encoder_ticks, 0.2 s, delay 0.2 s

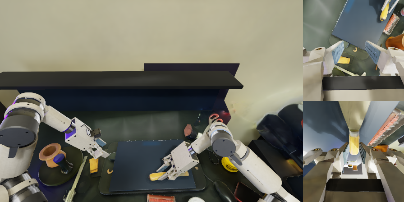R joints 154 -102 48 74 57 -91 -40, 421 -50 77, -10 61 -79, -99 -17 0, 23. L joints -140 -100 132 -115 -33 124 -4, 479 188 182, 16 -35 -92, -89 -45 1, 50. Base. Camera 168 -1 676, 79 -2 -61, -2 -100 0
3799,884,2590,2894,2696,1010,1595,23,451,911,3545,737,1675,3456,1999,50,0,0,2048

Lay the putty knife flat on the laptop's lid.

3797,884,2588,2888,2698,1013,1586,0,451,911,3545,737,1675,3456,1999,50,0,0,2048
